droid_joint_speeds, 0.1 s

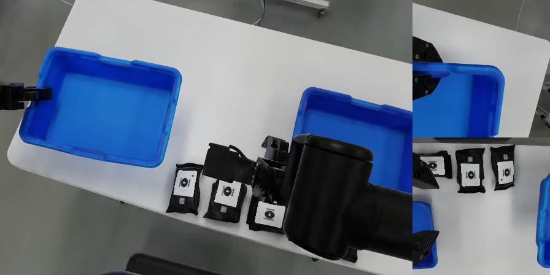R joints -60 -36 82 -132 -38 89 2, 360 -61 252, 34 13 -93, 94 -2 34, 61. L joints -5 30 18 -91 19 71 -27, 425 457 153, 48 -16 -86, 7 -97 22, 14. Camera 152 -1 1013, 29 8 -95, 25 -97 0

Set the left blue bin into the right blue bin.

[0.00, 0.00, 0.00, 0.00, 0.00, 0.00, 0.00, 0.41, -0.06, -0.21, -0.12, -0.22, -0.01, 0.14, 0.16, 1.00]
